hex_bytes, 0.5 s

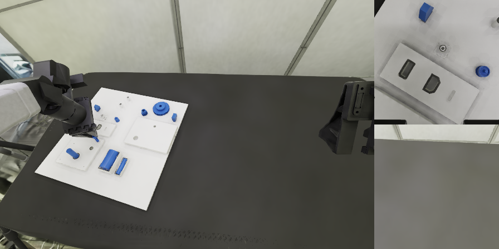R 261 288 165, 2 65 76, 100 0 -3, 73. L -323 468 296, -10 92 39, 97 1 24, 10. Camera 526, -5 82 57, 100 6 0

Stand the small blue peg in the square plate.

80080080080080080001B7E472E80580A8027FCFFF
